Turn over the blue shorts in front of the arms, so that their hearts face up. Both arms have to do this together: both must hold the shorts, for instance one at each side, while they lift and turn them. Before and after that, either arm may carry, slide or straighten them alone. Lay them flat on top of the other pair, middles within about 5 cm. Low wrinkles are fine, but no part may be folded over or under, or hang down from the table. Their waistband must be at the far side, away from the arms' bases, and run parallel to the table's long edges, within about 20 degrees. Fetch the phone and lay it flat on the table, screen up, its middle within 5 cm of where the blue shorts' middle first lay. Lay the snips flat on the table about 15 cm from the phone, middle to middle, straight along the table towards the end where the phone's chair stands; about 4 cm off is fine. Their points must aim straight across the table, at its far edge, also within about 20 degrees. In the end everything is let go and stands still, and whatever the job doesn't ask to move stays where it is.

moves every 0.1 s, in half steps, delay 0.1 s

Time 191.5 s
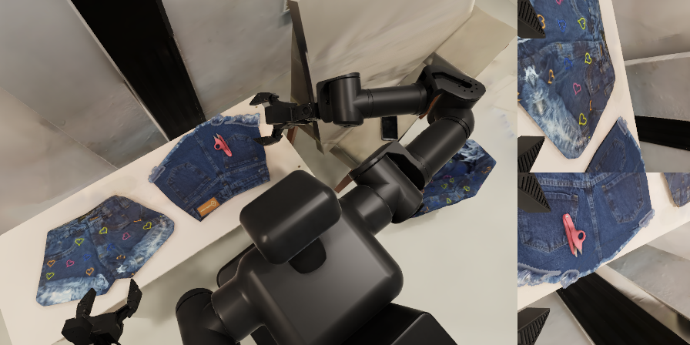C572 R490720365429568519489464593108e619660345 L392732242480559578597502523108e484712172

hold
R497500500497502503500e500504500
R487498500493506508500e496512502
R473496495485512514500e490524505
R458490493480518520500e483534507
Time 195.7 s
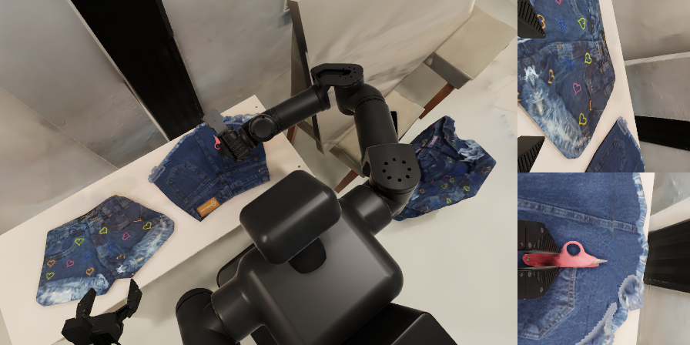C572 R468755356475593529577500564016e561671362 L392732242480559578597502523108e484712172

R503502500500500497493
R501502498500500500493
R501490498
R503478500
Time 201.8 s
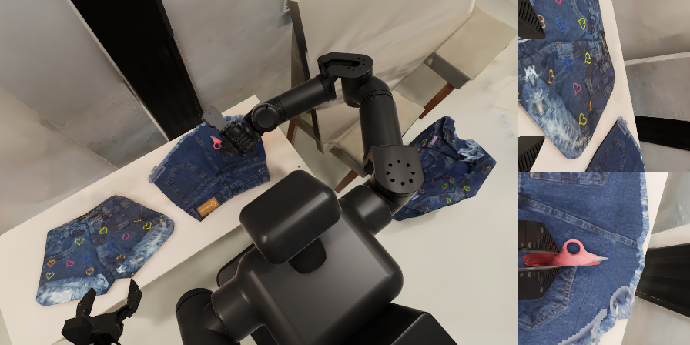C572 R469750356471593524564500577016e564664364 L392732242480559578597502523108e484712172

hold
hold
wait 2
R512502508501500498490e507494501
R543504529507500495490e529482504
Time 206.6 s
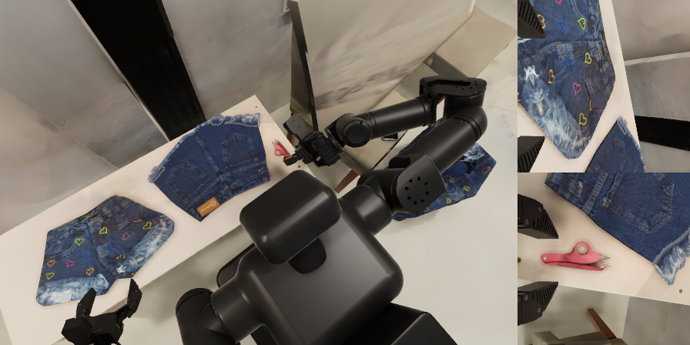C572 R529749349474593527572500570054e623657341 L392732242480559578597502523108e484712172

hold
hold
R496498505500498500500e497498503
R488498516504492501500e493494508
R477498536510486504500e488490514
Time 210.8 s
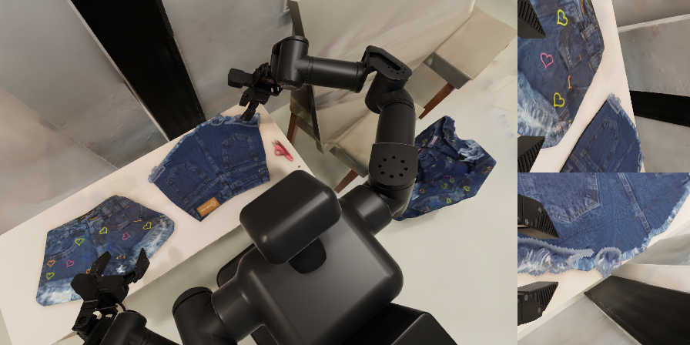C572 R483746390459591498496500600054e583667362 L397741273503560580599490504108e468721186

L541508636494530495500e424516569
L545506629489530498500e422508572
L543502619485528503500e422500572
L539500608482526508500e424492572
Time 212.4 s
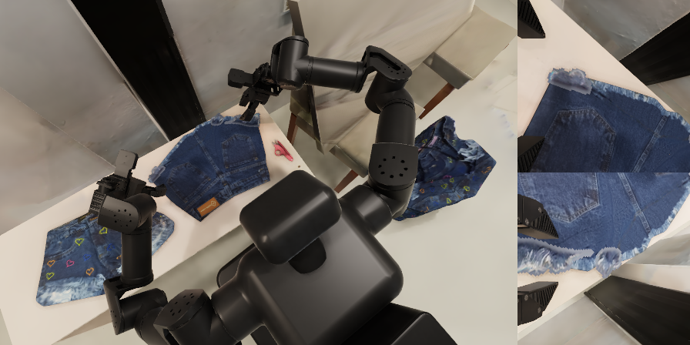C572 R483746390459591498496500600054e583667362 L404743321501592540594513469108e424709224

hold
hold
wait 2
L503502505498502499500e499498507
L519512521495506496500e498494524
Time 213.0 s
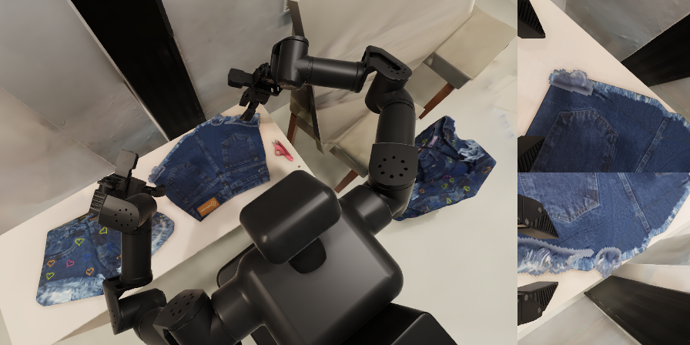C572 R483746390459591498496500600054e583667362 L404743321500592539594513469108e423708225

L538524541491512492500e495490546
L557534557486518488500e495482567
L563536565482520490500e495472583
L563534565480522493500e497460592
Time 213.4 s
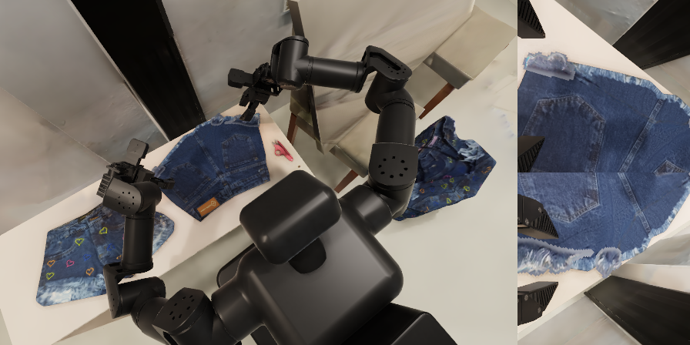C572 R483746390459591498496500600054e583667362 L413749329510594532591504459108e423705235

L555528561476524498500e497450598
L534518553475520505500e499438599
L512506545475516510500e503428595
L487496536476510516500e505422586
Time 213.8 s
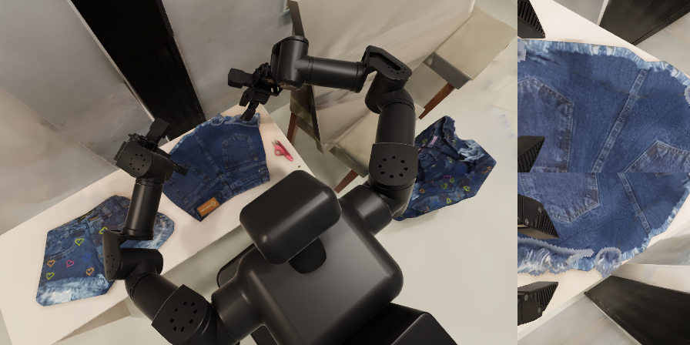C572 R483746390459591498496500600054e583667362 L423754341515598513584494446108e422695254

L467484529479506519500e508422576
L449472522483502520500e510426562
L445466518487498521500e509436548
L451468513491498516500e510450535
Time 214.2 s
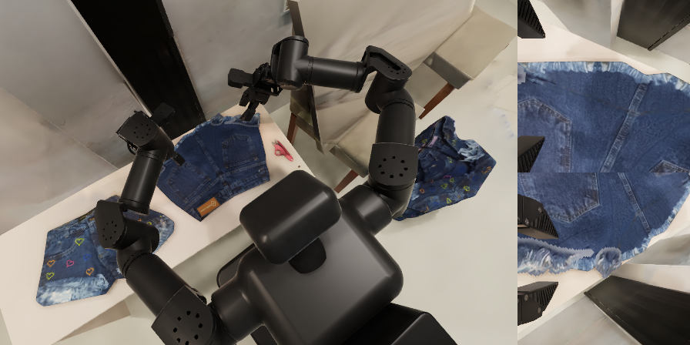C572 R483746390459591498496500600054e583667362 L417751346503600498583496444108e424681268

L469478508496498510500e507470519
L486490504e502488507
hold
hold
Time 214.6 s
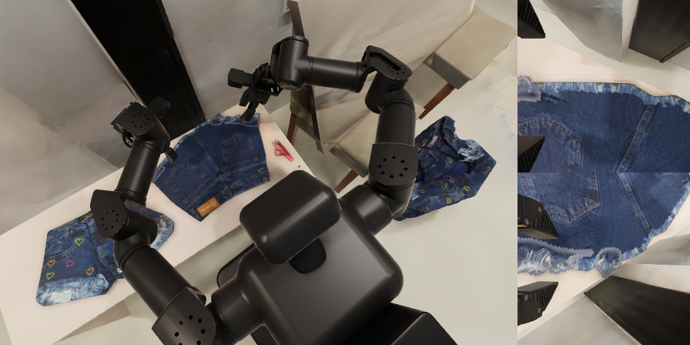C572 R483746390459591498496500600054e583667362 L411748347497600496583500445108e425675272

hold
hold
hold
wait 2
R499508502500500500495 L500508500500500500460
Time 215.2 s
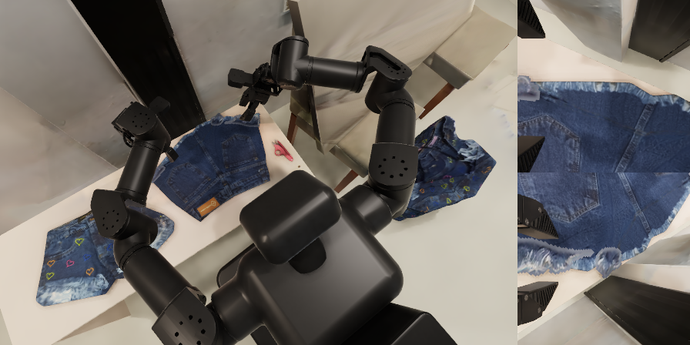C572 R483746390459591498496500600054e583667362 L412748347497600496583500445108e425675272

R500516503500500500495 L497516500500500500460
R503520503 L498520499498500499460
R503518503 L501520498498500499462
R500516503 L501518498498500499478
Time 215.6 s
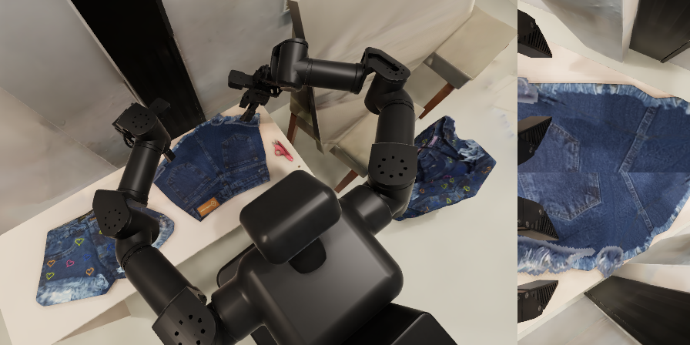C572 R483749390459591498497500600051e583668361 L411750348497600496584501445068e426676272

R500514503 L501516498498500499488
R502512501 L500512500
R502510501 L500512500
R500510503 L501512498e497496497
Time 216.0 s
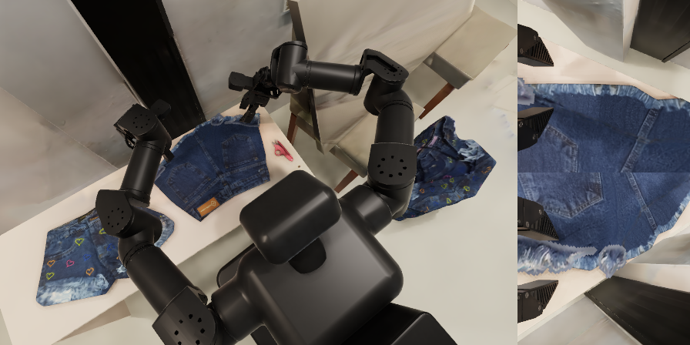C572 R483751391459591498497500600050e582669361 L410752348497600495584500445051e427677273

R500510503 L501512498e496496499
R502510501 L496506499
R502508501 L497506500
R500508503 L500508500
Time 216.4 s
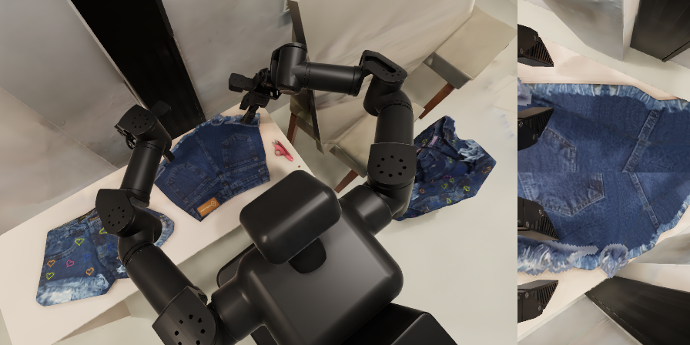C572 R483753391459591498497500600050e582670361 L410754348497600495584500445051e427676273

R500506503 L501510498
R502506501 L501510498
R502506501 L503508500
R502506501 L501506498
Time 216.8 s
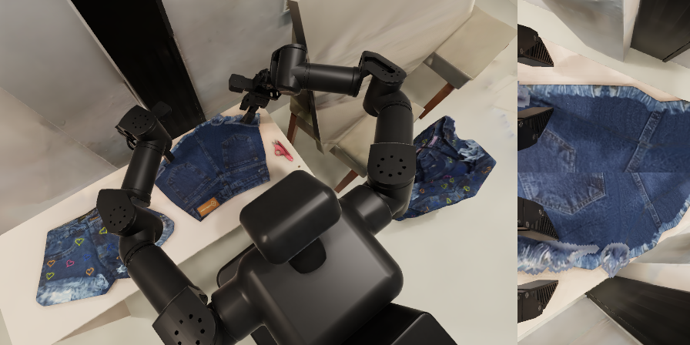C572 R483754391459591498497500600050e582670361 L410756348497600495584500445051e427677273

R502506501 L501508498
R500504503 L501508498
R500506503 L503508500
R500506503 L503508500
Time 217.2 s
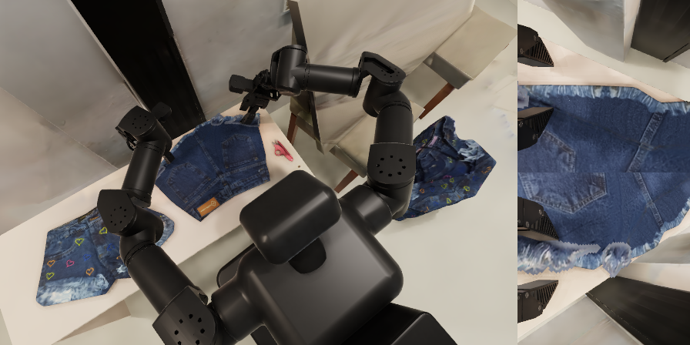C572 R483755391459591498497500600050e582671361 L410757348497600495584500445051e428677273

R502506501 L503508500
R502504501 L501508498
R502504501 L503506500
R500504500 L501506498
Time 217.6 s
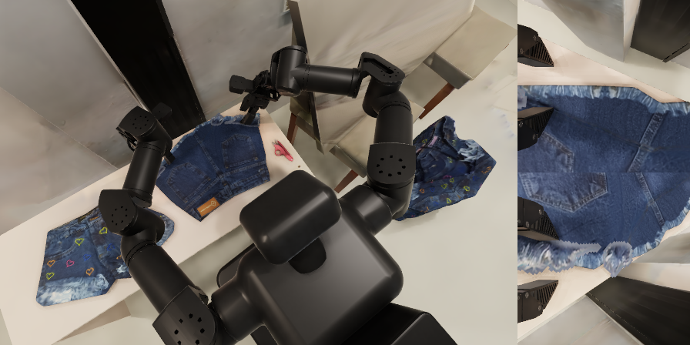C572 R483756392459591498497500600050e582671361 L410758348497600495584500445051e428678274

R500502500501500498460 L503504500501500498460
R500502503503500500460 L503504500501500498460
R500500503502500501460 L501502498500500500460
R502500501500500500476 L500502497500500500477
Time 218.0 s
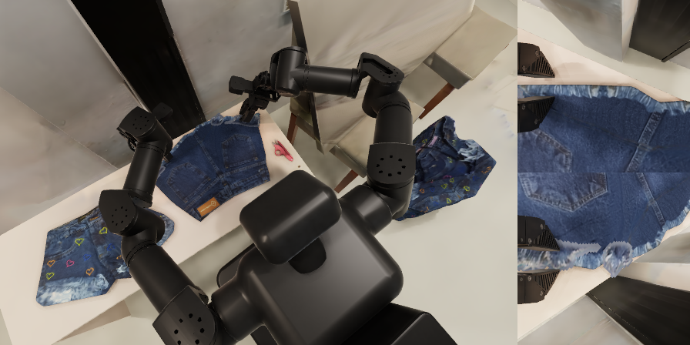C572 R483757392459591499496500600017e581671361 L410758348497600496583500445017e428678273

R504502501500502497490 L500502497500500500490
R503500500501500498490 L500502497500500500492
R502500501500500500490 L497502497500500500492
L498500499500500500492
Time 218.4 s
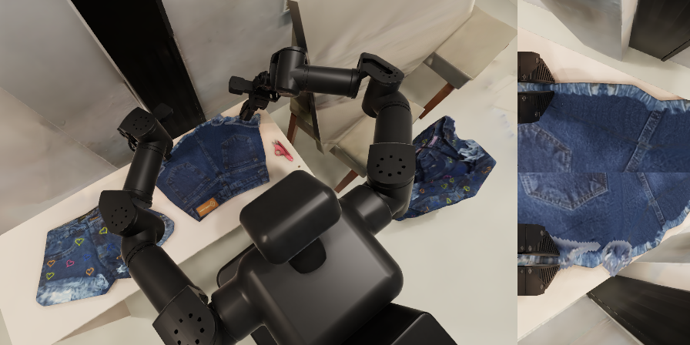C572 R483757391459591499497500600011e581671361 L411758348497600496583500445009e428678273

hold
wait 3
R501490498502500504490 L497488497503500500492
R503478497503500508490 L498476496507500498492
R503482500502500507490 L498482499
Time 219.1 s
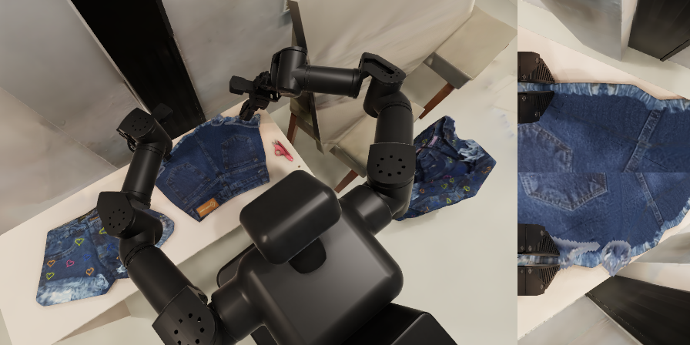C572 R483755391457590500496499600011e583671361 L411756347498600498583500445009e426678271

R503482500502498504490 L498480499507502501492
R503478497502498507490 L498474496507502501492
R500470497505500510490 L497470497509502502492
R503472497505500510490 L496470499510502501492
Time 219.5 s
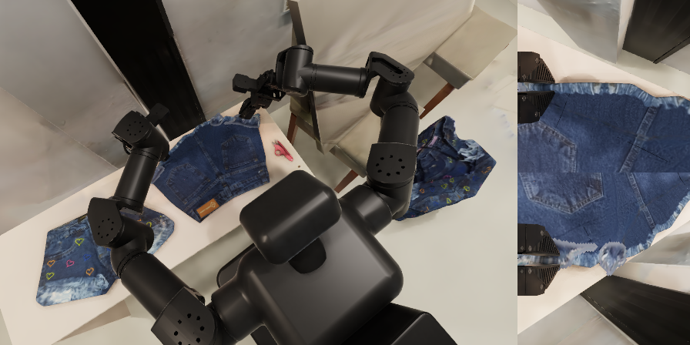C572 R483751390453588500496497600011e587670360 L411752346498600502583502444009e421678267

R503472497505498510490 L496468499510502501492
R503474500503498508490 L496470499510500501492
R501474498503498508490 L496472499509500502492
R500472497503498508490 L494470498509502502492
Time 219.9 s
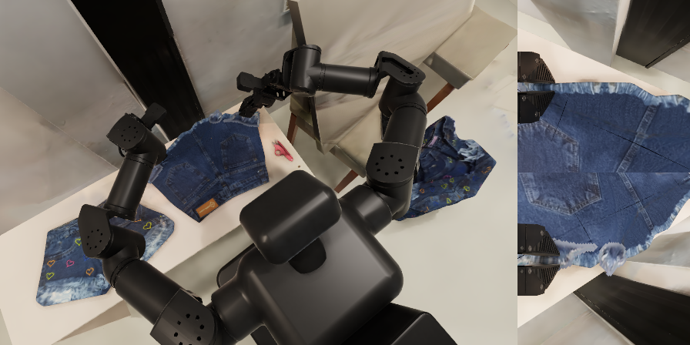C572 R483745390447585502495494600011e592668359 L411747345499600508583505444009e417677262

R500472497503498508490 L493470496510502504492
R498472496503498508490 L491468498510502504492
R498472496505500507490 L493470499510502504492
R500472497506500508490 L493468499511502502492
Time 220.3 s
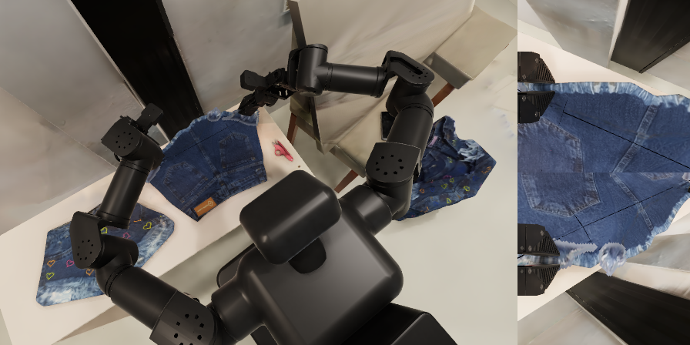C572 R483740389443582503494492599011e597666358 L410741344498599514582510443009e413676257

R498470496505498510490 L493468496510502501492
R500472497503498508490 L494468498509500502492
R498472499505498507490 L493470496510500504492
R497472497505498507490 L491468498510502504492
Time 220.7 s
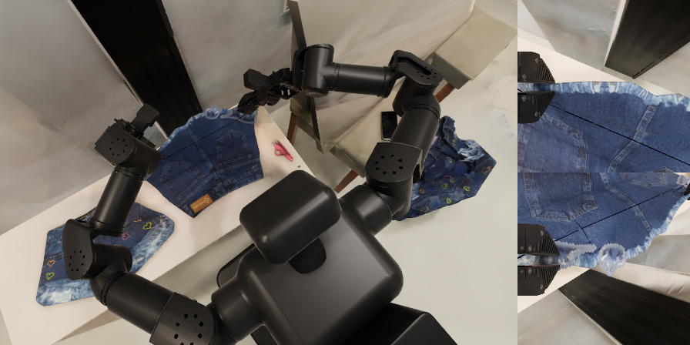C572 R482734388438578505493488599011e600665356 L409735343497598520581514443009e411676252

R495470496506498508490 L489468498510502504492
R496470499506498508490 L489468498510502504492
R497472497505498507490 L490468496510502504492
R497472497506498505490 L490468496510500504492
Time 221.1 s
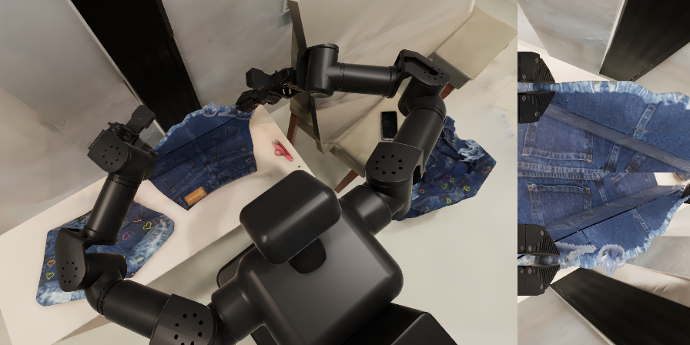C572 R481729386434575506492485598010e603663355 L408729342496597526580518443009e408675247

R496470499506498505490 L489468498510500504492
R496470499506498508490 L489468498509502505492
R497480500503500505490 L492478501506500502492
R497482500505500504490 L492476501507500504492
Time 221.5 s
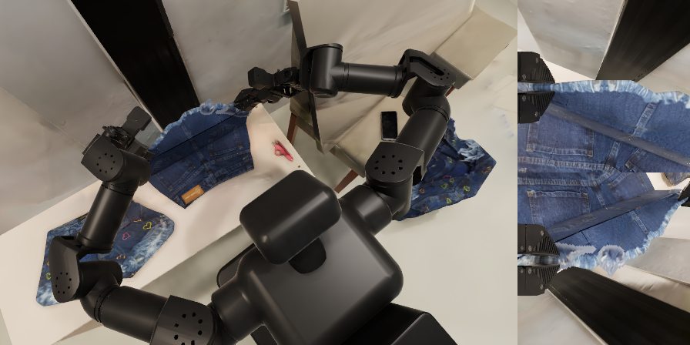C572 R480724385431572507491481598010e605662354 L407725341495595531579523443009e406675243

R496474499506498505490 L489470498509502505492
R494470498505496507490 L487468497510502504492
R493470499505498507490 L487468497510500504492
R493470499508498507490 L487468497510500504492
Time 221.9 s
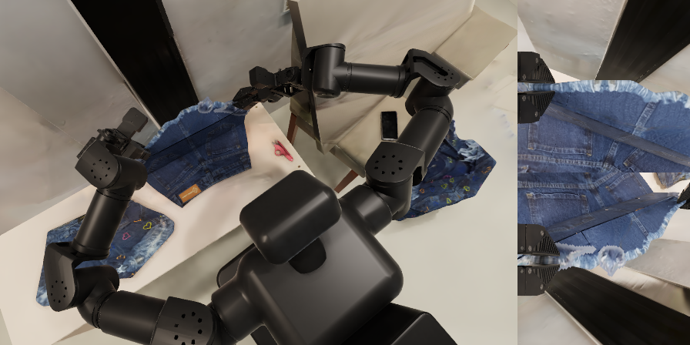C572 R479719384428569508490479597010e607661354 L405720340494593536578527443009e405674240

R494468498508498507490 L487466497510502504492
R494468498508498507490 L489466498510502504492
R493468499506498508490 L489466498510500504492e499506483
R497480503505498504490 L492478501507500504492e499508492
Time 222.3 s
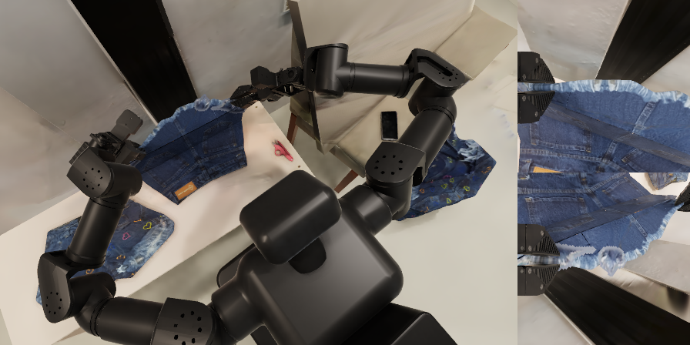C572 R477714383425565509489474596010e608660353 L404714338493591541577531444009e404674235

R496482502505498504490 L490480499507500504492
R491476498506498505490 L485472495507500504492
R487470497506498505490 L481466494509500505492
R489470498506498505490 L481468494509502505492
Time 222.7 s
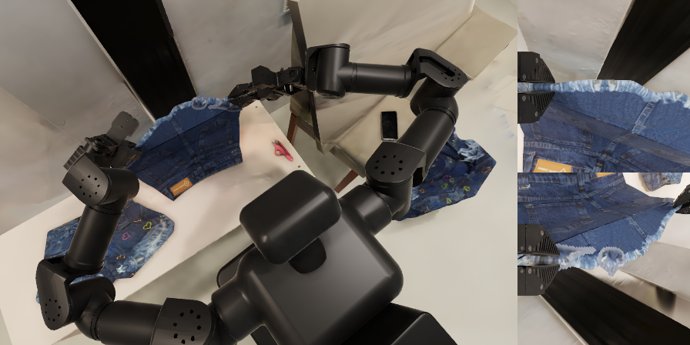C572 R476710382422562509489472595010e609659353 L402710337491589545576535445009e404675232

R487470500508498507490 L480468496512502505492
R486470498508498507490 L480468496512500505492
R489470498506498505490 L483468496509500505492
R487468500508498507490 L483468496509500505492
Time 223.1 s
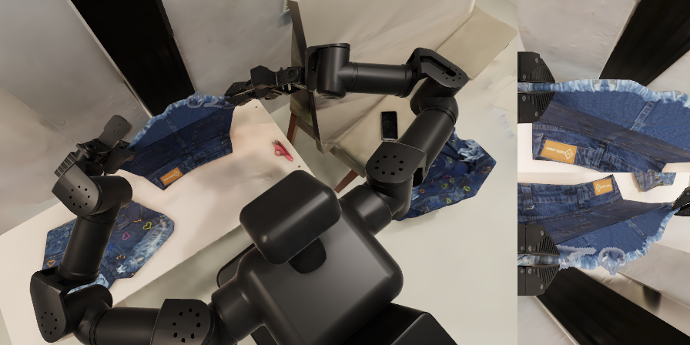C572 R473705381420559510488468594010e609659353 L400705336490586550574540446009e403675228

R484470500508496507490 L480470493509500505492
R484472497506496505490 L478470492509500505492
R481470497506498505490 L477470493509500505492
R481470497508498507490 L476470495510500506492
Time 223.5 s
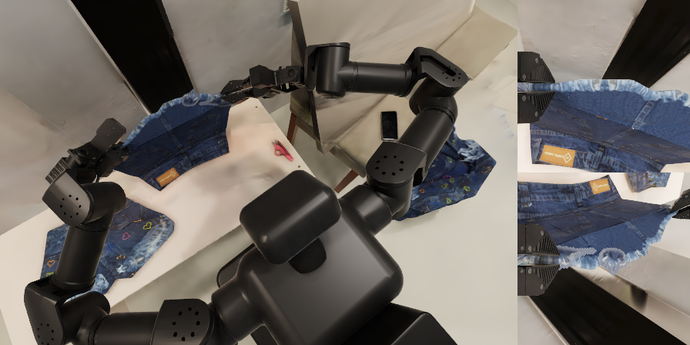C572 R470700379418556510487464592010e608658353 L396700334488583555572545447009e402674223

R481470497509498505490 L477470493510500506492
R481470497507498504490 L478472492509500505492
R481470497506496505490 L477470493509500505492
R481470497508496507490 L477470493509498505492
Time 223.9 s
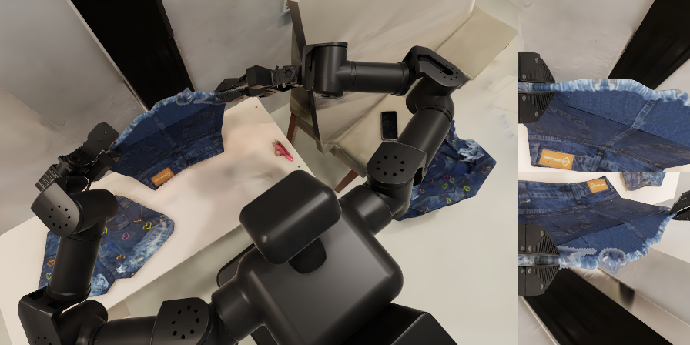C572 R467696378416553510486460591010e606659354 L393696332487579559570550449009e402674219

R489480501505498504490 L484478497507498504492
R487480500505500504490 L483480496507500504492
R484476497506498505490 L480476493507500504492
R480472493506496505490 L474472491509500505492
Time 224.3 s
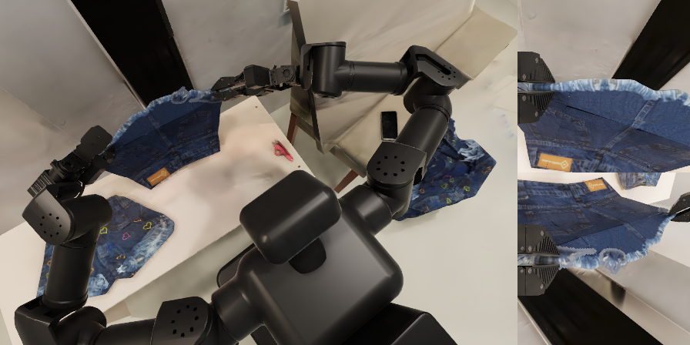C572 R464693377415551510485457589010e605659355 L391692331486577562569553451009e402673216

R478470494506498505490 L475472492509500505492
R478472494506498505491 L475472492507498504492
R480470496508496507490 L475472492509500505492
R480470493506496505490 L475472492509500505492
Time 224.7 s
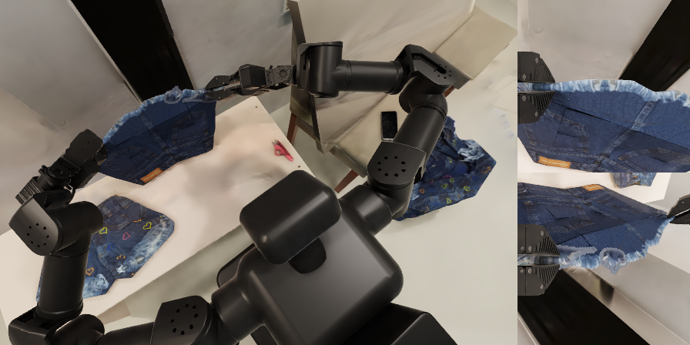C572 R460689376413548510485454587010e602660356 L387688329484573566567557453009e402673211

R480472493506498505490 L477474490507498504492
R478476494505498504490 L475478489507500504492
R477480490 L471482488505500504492
R475480489503498503491 L469482487503498503492
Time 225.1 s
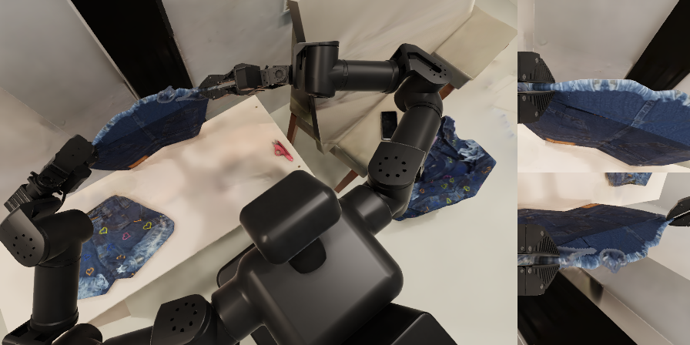C572 R456685374412546509484451586010e600660358 L383684327483570569565561455009e403672207

R474480491505498504491 L471482488504500501492
R474480491505498504491 L471482488506500502492
R475480489 L469482487506498502492
R475480492503498503491 L472482486506500502492
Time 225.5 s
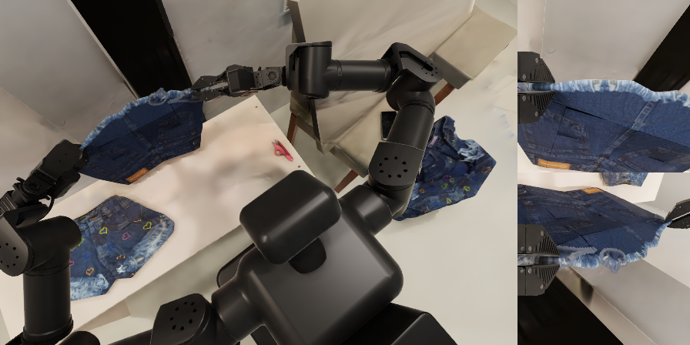C572 R451683371411545509483450585010e594661360 L377682324483568571565562456009e403670203

R480484493 L477484490
R480488493 L475490489
R477492490 L471492488
R474492488 L468492485
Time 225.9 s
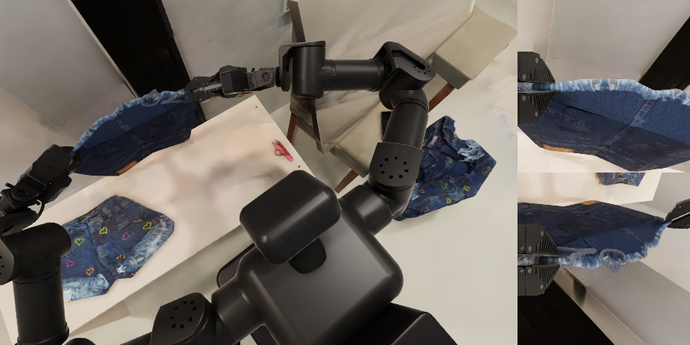C572 R447681369411544508483449584010e591662361 L374681322483567572564563456009e403669200

R474492488499498502491 L468492485
R474492488 L468492485
R474492488 L469492484500500500492
R474492488 L469492484
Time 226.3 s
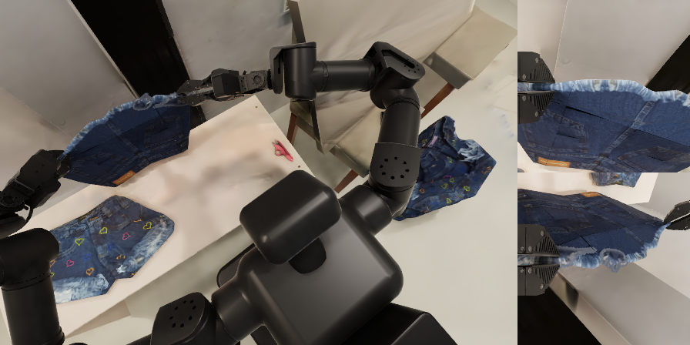C572 R442681366411544507482450584010e585663362 L369680319483567572564563456009e404668199

R474490488500498500491 L468492485
R474490488 L469490484
R474492488 L469492484
R475494486 L469494484500500500492
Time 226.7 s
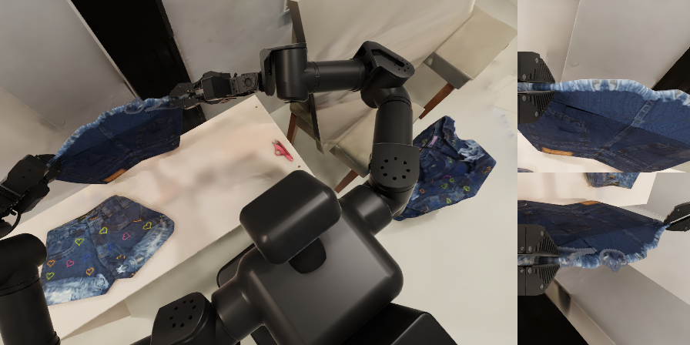C572 R437681363411545506481450584010e579663363 L363680316483568572564563455009e404667197

R474494488499498502491 L469494484
R474492488 L468492485
R474490488 L468492485
R474490488500500500491 L469490484500498500492
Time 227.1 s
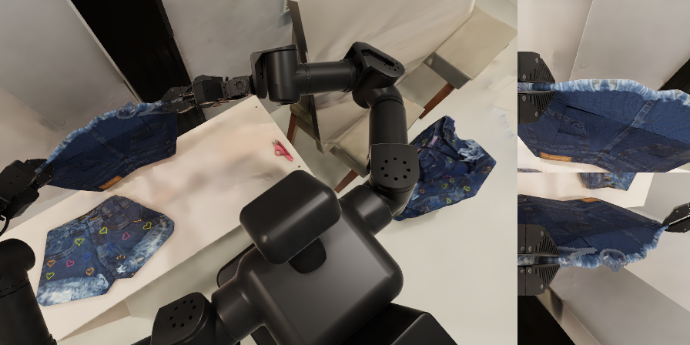C572 R432681360411545505480451585010e574664364 L358681313484568571564562454009e404666197

R472492486 L469490484
R481490494 L478490492
R484494494 L478494492
R478494492500500500491 L475494489500500500492
